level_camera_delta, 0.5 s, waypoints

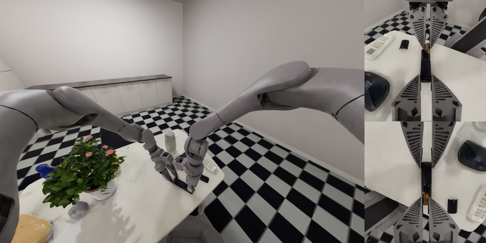R 53 635 287, 0 100 -1, 48 0 88, 18. L -52 658 350, 47 84 -26, -47 0 -88, 34. Base. Camera 678, 0 54 84, 100 0 0

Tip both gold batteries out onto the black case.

R501494503501500500495 L500500500500500500490 B500500500
